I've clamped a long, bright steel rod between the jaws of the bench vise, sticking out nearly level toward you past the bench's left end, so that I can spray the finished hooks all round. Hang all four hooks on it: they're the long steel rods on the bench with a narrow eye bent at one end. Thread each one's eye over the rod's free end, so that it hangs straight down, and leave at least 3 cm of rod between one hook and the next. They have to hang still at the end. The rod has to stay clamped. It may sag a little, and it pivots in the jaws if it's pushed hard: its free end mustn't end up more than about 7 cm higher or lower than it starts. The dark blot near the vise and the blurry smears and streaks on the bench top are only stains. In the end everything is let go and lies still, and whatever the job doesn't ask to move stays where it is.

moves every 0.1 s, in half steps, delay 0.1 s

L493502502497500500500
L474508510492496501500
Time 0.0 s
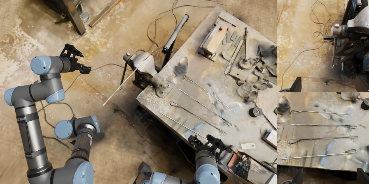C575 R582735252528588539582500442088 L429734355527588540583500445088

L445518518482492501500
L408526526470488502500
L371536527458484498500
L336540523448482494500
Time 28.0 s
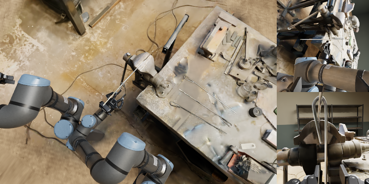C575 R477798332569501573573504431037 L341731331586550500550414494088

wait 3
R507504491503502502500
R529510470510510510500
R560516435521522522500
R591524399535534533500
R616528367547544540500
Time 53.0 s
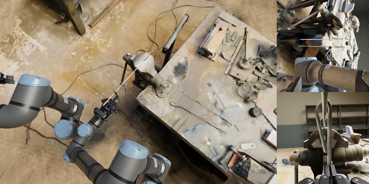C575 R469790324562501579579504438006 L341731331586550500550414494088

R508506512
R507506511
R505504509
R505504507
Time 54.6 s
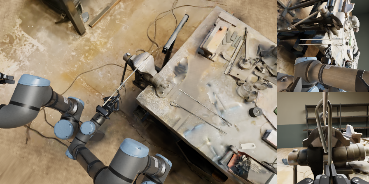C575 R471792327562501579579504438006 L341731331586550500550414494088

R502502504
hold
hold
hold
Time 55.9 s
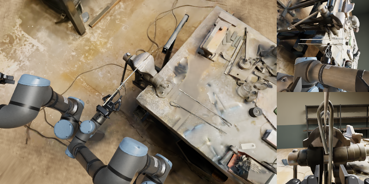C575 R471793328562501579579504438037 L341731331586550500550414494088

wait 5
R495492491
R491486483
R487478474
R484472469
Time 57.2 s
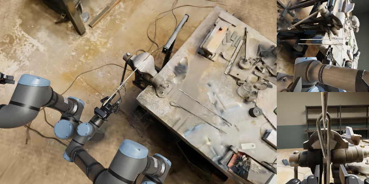C575 R469789324562501579579504438037 L341731331586550500550414494088

R496490489
R498494493
R498496496
hold
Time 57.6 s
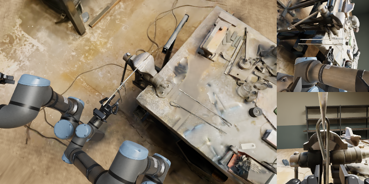C575 R468787322562501579579504438037 L341731331586550500550414494088

hold
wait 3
R528496474507504511500
R581488424519514531500
R608488400524518540500
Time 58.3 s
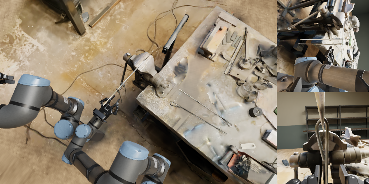C575 R469787321562501578578505438037 L341731331586550500550414494088

R595490412523516536500
R568494437516510525500
R539498464509506515500
R519500482505502507500
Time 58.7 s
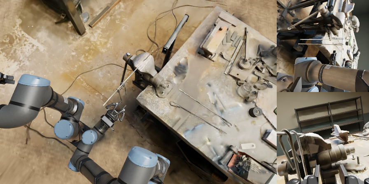C575 R480785311567503574572522434037 L341731331586550500550414494088

R509500492
R504500495
hold
hold
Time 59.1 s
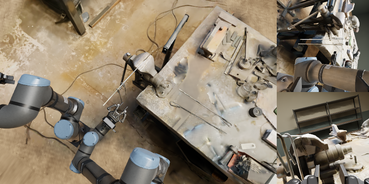C575 R482785309567503574571524434037 L341731331586550500550414494088

hold
R512500502503504505500
R542498502514518524500
R587496500531536551500
R636496496552558580500
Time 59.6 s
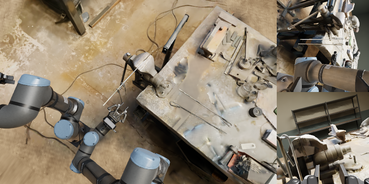C575 R484785309569504573569528433037 L341731331586550500550414494088

R676498487574580605500
R701506476595600625500
R711512466612616635500
R702518462625628638500
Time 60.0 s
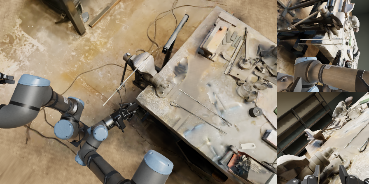C575 R503785307583518552528567432037 L341731331586550500550414494088

R681518463629632634500
R653514469626630624500
R621508479616620611500
R593500490599602591500
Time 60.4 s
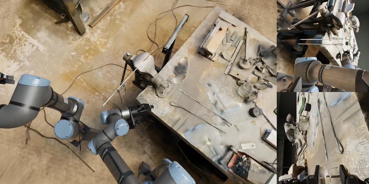C575 R526787303585548522455587480037 L341731331586550500550414494088

R565496496574578567500
R541494500548550543500
R523496500527530524500
R512498502514516511500
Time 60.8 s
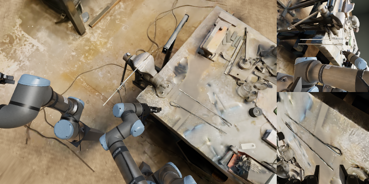C575 R535787302573567514432568528037 L341731331586550500550414494088

R506498502506508505500
hold
hold
hold
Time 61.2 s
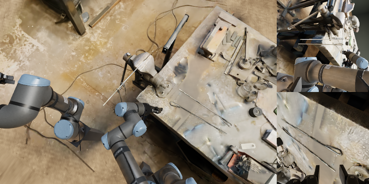C575 R536787301571569513431564534037 L341731331586550500550414494088

hold
R504506501502506504500
R521522499507524513500
R544546499517552527500
R571570501529584541500
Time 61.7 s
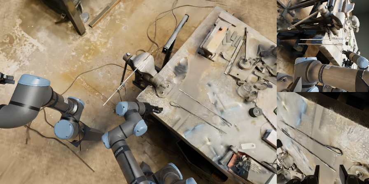C575 R537787302570571511431562538037 L341731331586550500550414494088

R596592505540616552500
R618608512550642563500
R636616522556664568500
R652614531560676569500
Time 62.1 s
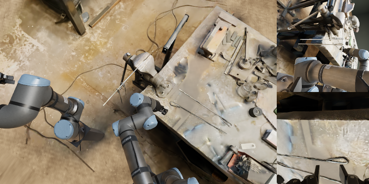C575 R548797302555584495446540574037 L341731331586550500550414494088

R664606539559678567500
R670592541555672562500
R668574537549656557500
R652556531541632548500
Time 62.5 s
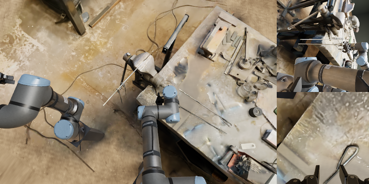C575 R566810307522597490506509599037 L341731331586550500550414494088

R621538522530598537500
R581524514520564523500
R548514507510536513500
R524508502505518507500
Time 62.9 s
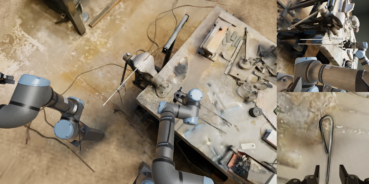C575 R582816310502600499549500587037 L341731331586550500550414494088

R510506500500508503500
R503504500
hold
hold
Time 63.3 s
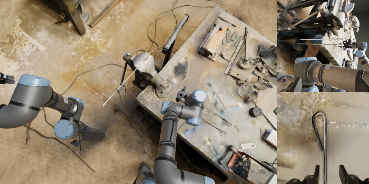C575 R584816310500600500554500584037 L341731331586550500550414494088

hold
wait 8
R505506494
R509510489
R509512489
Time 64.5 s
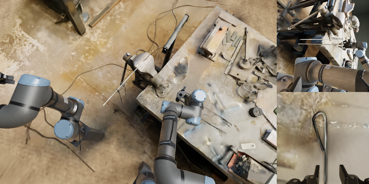C575 R584817310500600499554501584037 L341731331586550500550414494088

R510516487
R509518489
R509518489
R507520491
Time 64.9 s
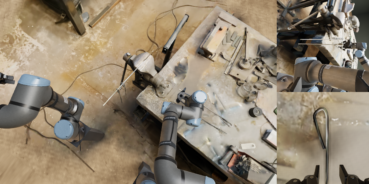C575 R585818309500600499554501584037 L341731331586550500550414494088

R506520492
R506520492
R505520494
R504518495
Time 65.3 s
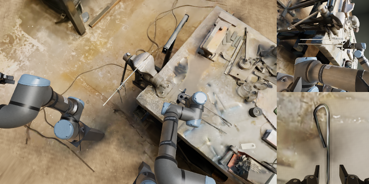C575 R586820308500600499554501584037 L341731331586550500550414494088

R502518497
R501516498
R501514498
R501514498
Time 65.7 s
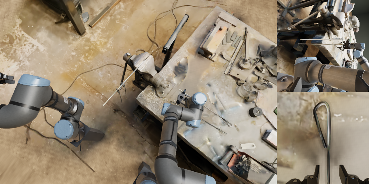C575 R586822307500600499554501584037 L341731331586550500550414494088

R501512498
R501510498
R501510498
R501510498
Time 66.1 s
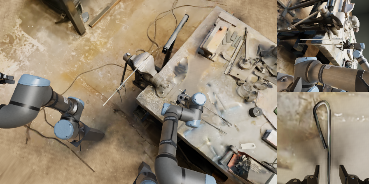C575 R586824307500600499554501584037 L341731331586550500550414494088

R501510498
R501510498
R501510498
R501510498
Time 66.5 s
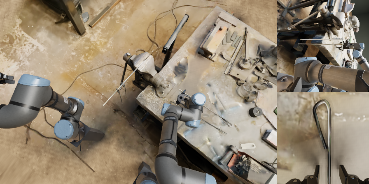C575 R586824307500600499554501584037 L341731331586550500550414494088

R501510498
R501510498
R500510500
R500508500
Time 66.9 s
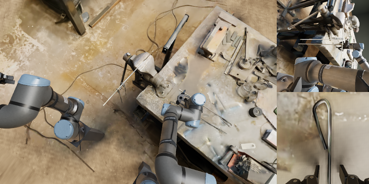C575 R586825307500600499554501584037 L341731331586550500550414494088

R500506500
R500506500
R501504498
hold
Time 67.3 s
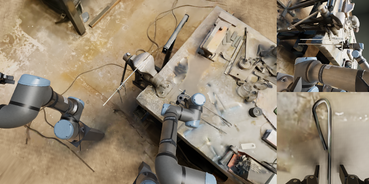C575 R586826307500600499554501584037 L341731331586550500550414494088

hold
hold
hold
R500500500502500501463
R500500500502498501463
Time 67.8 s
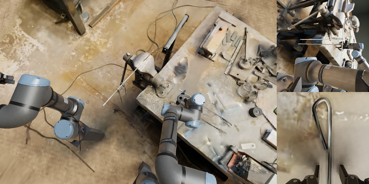C575 R586826307500600499554501584037 L341731331586550500550414494088

R499500502500498500463
hold
R499498502500500500475
R500498500500500500489
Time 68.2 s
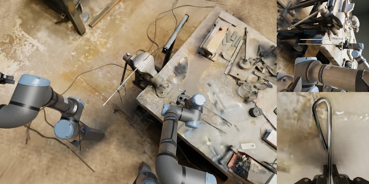C575 R586827307500600500553500585009 L341731331586550500550414494088

R500498500500500500495
R500498500500500500495
R500498500500500500495
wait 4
R499488502
R499476502
R500472500
R500464500
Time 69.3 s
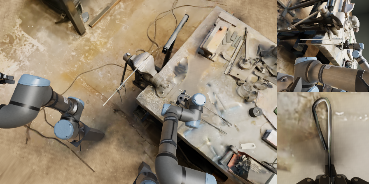C575 R586825307500600500553501585006 L341731331586550500550414494088

R500460500
R500462500
R500472500
R500482500
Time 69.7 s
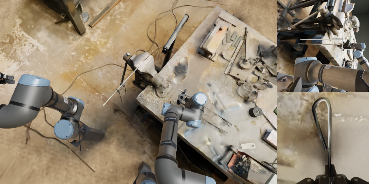C575 R586821307500600500553500585006 L341731331586550500550414494088

R500490500
R500496500
hold
hold
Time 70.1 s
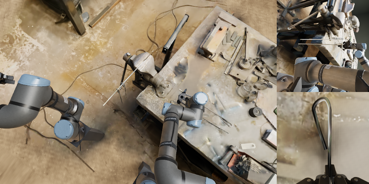C575 R586819307500600500553501585006 L341731331586550500550414494088

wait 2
R498498496498496499495
R491484485495486496495
R481464467488470493495
R468440444480450489495
R460416419473432486495
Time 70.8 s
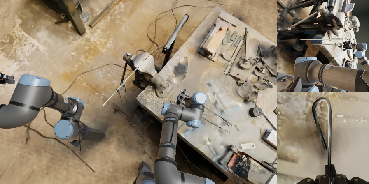C575 R585817306501600498549501587006 L341731331586550500550414494088

R454394397464414484495
R452376377457400484495
R454362359451390484495
R460354348446384485495
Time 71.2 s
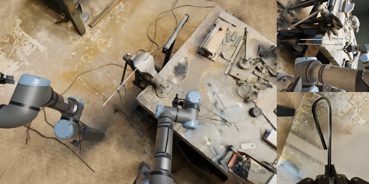C575 R579805295510598486518512598006 L341731331586550500550414494088

R470352343444382486495
R479354343442386489495
R489364353443394491495
R496380367448406492495
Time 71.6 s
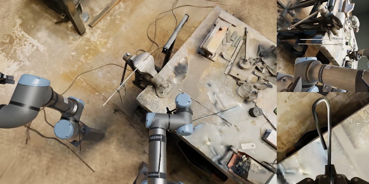C575 R575787276526593473473534590006 L341731331586550500550414494088

R500400390455422495495
R504428418467442497495
R504454447477462497495
R504474470486478499495
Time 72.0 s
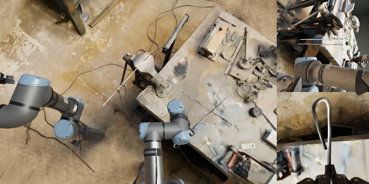C575 R575774263539586467446550568006 L341731331586550500550414494088

R502488484493488499495
R502494491496494499495
R501498496
hold
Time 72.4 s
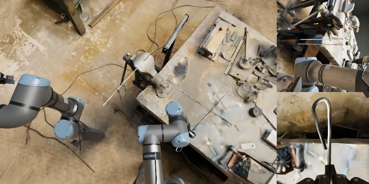C575 R575772260542584466442553562006 L341731331586550500550414494088

hold
R494500501497496500495
R478498503492484501495
R452492505481468498495
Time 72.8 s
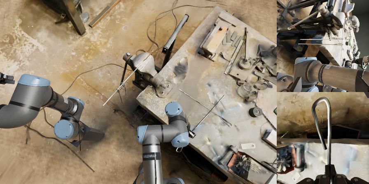C575 R575772260542584466442554561006 L341731331586550500550414494088

R424486509470446496495
R399478511457426493495
R379468511446406490495
R364458510437392486495
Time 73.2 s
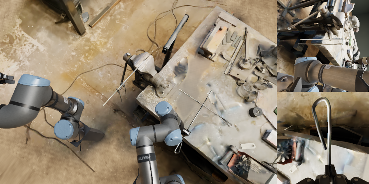C575 R567770260550580466432561541006 L341731331586550500550414494088

R359448507432382479495
R357440506429378474495
R360434506428376468495
R367432506432380464495
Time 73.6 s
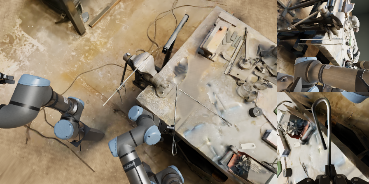C575 R550765261570566475430570489006 L341731331586550500550414494088

R377432507437390463495
R393436506446402465495
R410444507457420468495
R434458506469440475495
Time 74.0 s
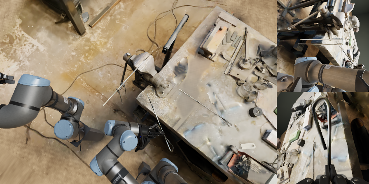C575 R535757262586551497457569442006 L341731331586550500550414494088

R456472503481462482495
R475484503490478490495
R487492500495490496495
R494496501
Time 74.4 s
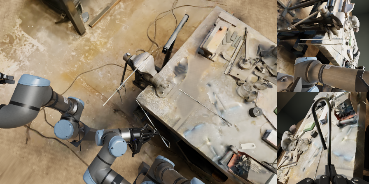C575 R529752263590543509476565428006 L341731331586550500550414494088

hold
hold
hold
R486504512498494496495
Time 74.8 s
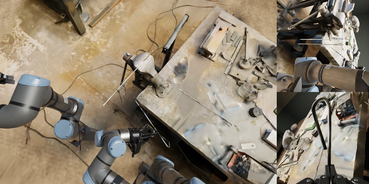C575 R528752263590543510477565427006 L341731331586550500550414494088

R448516546488476486495
R392536590477450468495
R322562634463424450495
R342558615468432454495
R291584627461418440495
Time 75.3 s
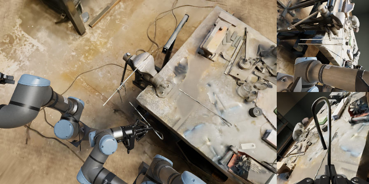C575 R518755272591535523497560420006 L341731331586550500550414494088

R246614622455406428495
R287598596463422440495
R255624586460414432495
R320596556472438449495
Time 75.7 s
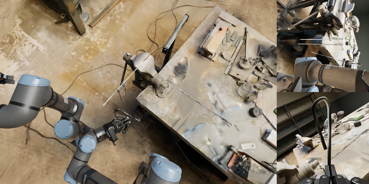C575 R491766287585518550540541418006 L341731331586550500550414494088

R301614544469434442495
R305618529472436442495
R331608519476444447495
R377582510483460461495
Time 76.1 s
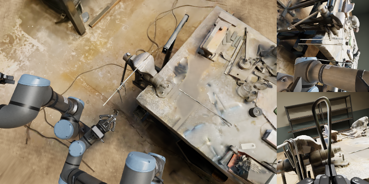C575 R467779293570507571569518430006 L341731331586550500550414494088

R425554504489476476495
R462530500496488486495
R482516501498494493495
R493508499
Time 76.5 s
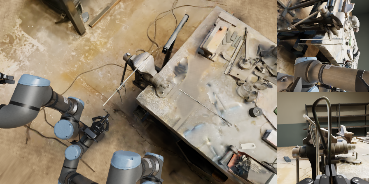C575 R456787294561503579579504439006 L341731331586550500550414494088

R497504500
hold
hold
hold
